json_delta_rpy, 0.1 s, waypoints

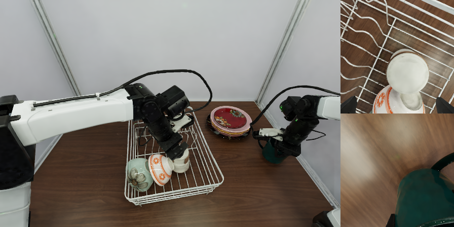R 276 -416 78, 3 2 -100, 84 -54 2, 6. L 260 -1 153, 23 -28 -93, -82 -58 -3, 93. Camera -87 5 582, 77 0 -63, 0 -100 0

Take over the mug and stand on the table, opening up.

{"right": {"position": {"x": -5.5, "y": -4.3, "z": -5.6}, "rotation": {"roll": -1.6, "pitch": 1.3, "yaw": -3.3}, "grip": 0.00}, "left": {"position": {"x": -7.6, "y": -10.7, "z": -2.1}, "rotation": {"roll": -1.9, "pitch": 0.7, "yaw": -4.3}, "grip": 1.00}}
